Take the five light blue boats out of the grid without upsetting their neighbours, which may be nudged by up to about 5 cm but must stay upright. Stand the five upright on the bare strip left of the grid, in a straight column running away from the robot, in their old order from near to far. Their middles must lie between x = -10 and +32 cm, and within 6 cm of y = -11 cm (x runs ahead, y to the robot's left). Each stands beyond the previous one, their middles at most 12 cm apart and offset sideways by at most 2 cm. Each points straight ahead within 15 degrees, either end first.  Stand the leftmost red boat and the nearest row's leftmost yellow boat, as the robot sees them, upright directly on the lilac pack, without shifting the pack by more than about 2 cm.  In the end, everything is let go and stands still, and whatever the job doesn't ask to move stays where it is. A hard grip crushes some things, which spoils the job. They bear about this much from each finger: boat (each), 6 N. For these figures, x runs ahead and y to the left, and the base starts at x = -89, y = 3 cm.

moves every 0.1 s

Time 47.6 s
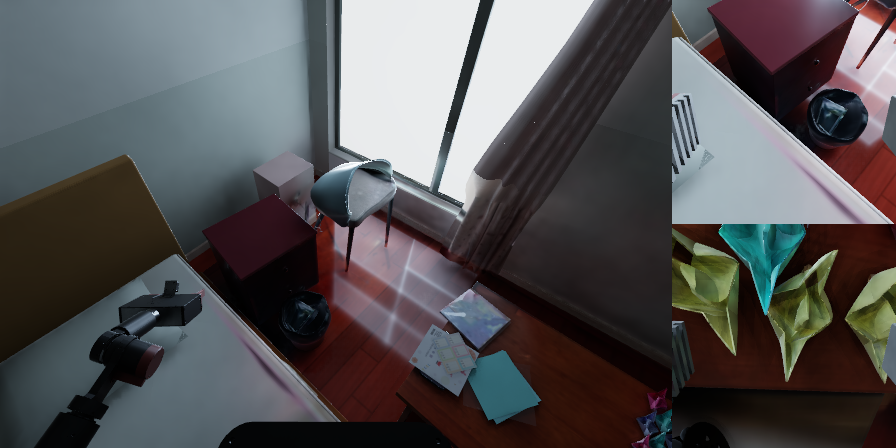C547 R657721233515598490583482447070e604622189 L401686364501566575600497501070e396638236 E500547

R500503500500500500460
R499507500500500500460
R499507500500500500460
R499507500500501500469
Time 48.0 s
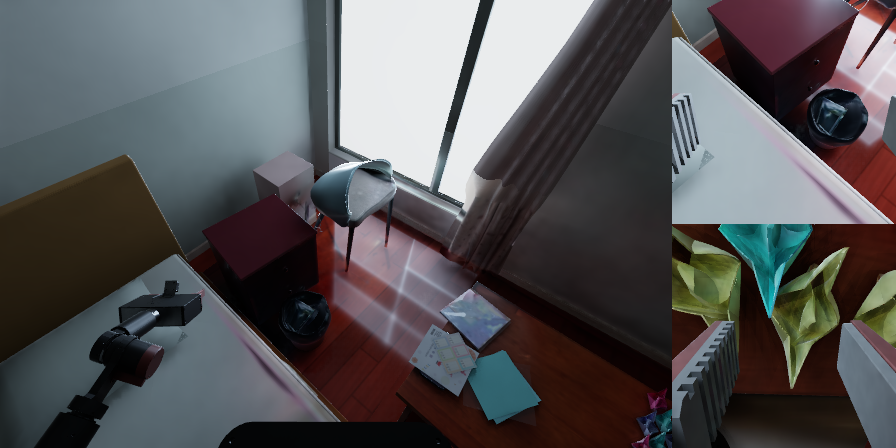C547 R657723233515598490582482446031e604622190 L401686364501566575600497501070e396638236 E500547

R499506500500501500481
R499505501500500500493
R500505501
R499505500
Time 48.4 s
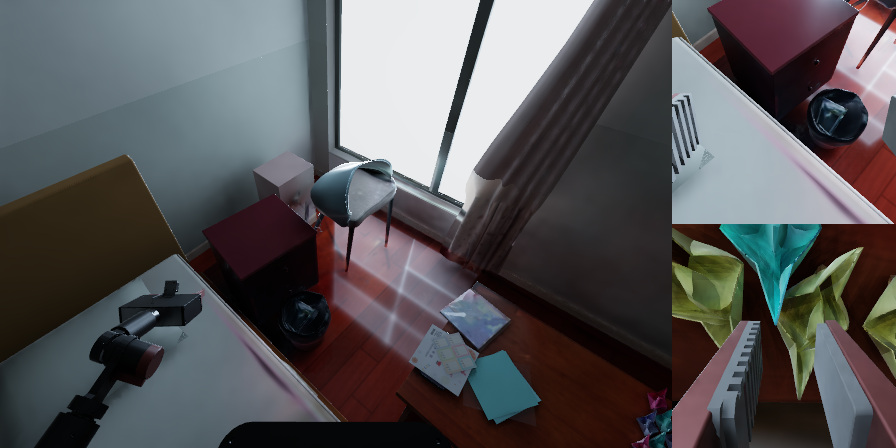C547 R657725233515598490582482446019e604623191 L401686364501566575600497501070e396638236 E500547

R499505500
R500504500
R500504501
R499505500
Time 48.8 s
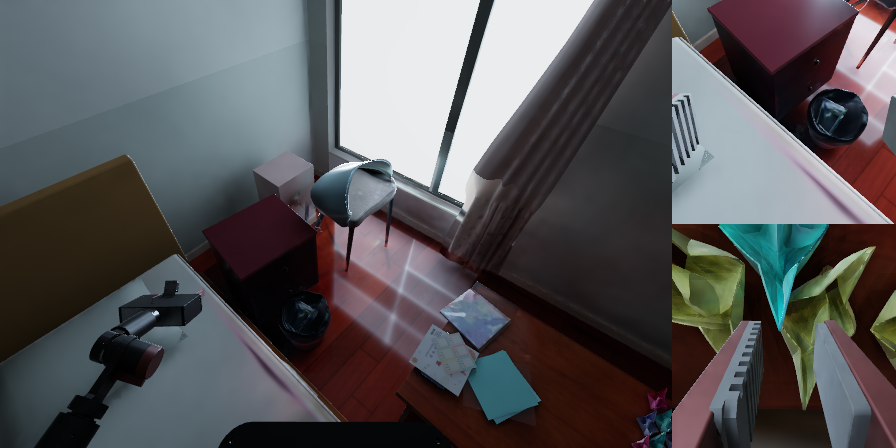C547 R657727233515598490582482446019e603624191 L401686364501566575600497501070e396638236 E500547

R499505500
R500504500
R500504501
R499504500
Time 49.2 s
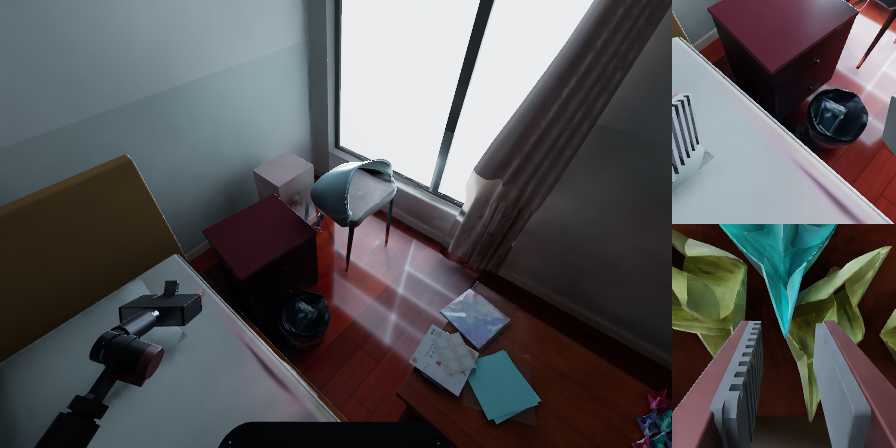C547 R656729233515598490582482446019e603624192 L401686364501566575600497501070e396638236 E500547

R499503500
hold
hold
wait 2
R500503500
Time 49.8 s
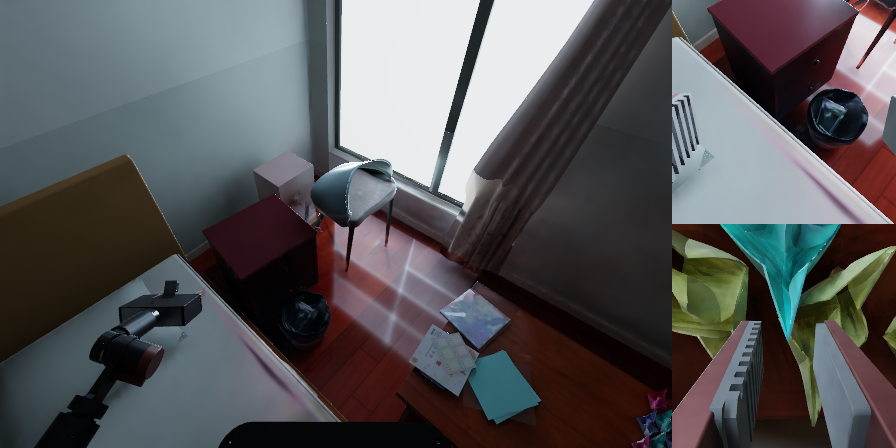C547 R656729233515598490582482446019e603624192 L401686364501566575600497501070e396638236 E500547

R501504501
R501504501
R500504500
R500505500
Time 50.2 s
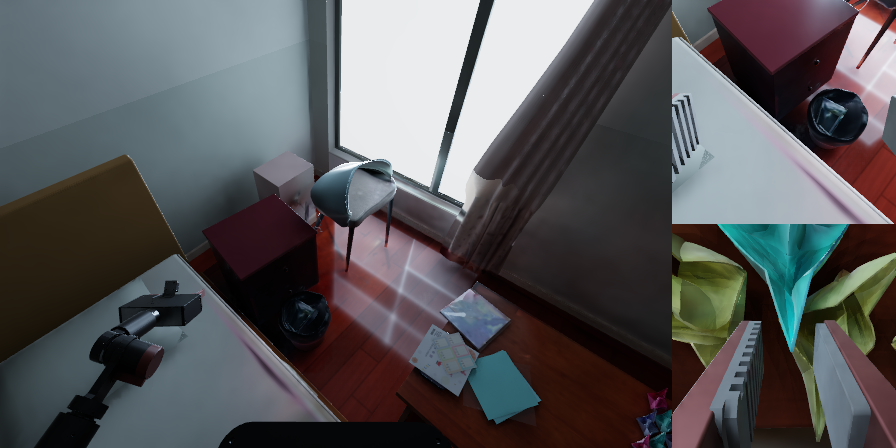C547 R656731233515598490582482446019e603625193 L401686364501566575600497501070e396638236 E500547

R501505500
R501503500
hold
hold
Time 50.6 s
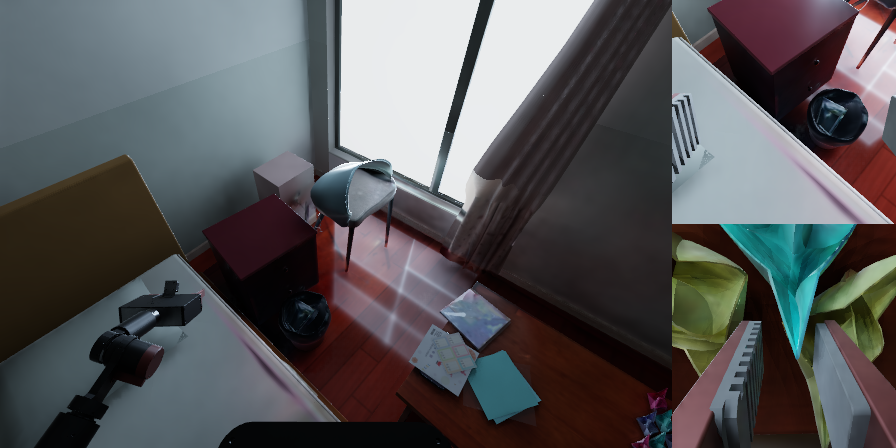C547 R656732233515598490582482446019e603625194 L401686364501566575600497501070e396638236 E500547

hold
hold
R500500500500501500488
R500500500500501500488
hold
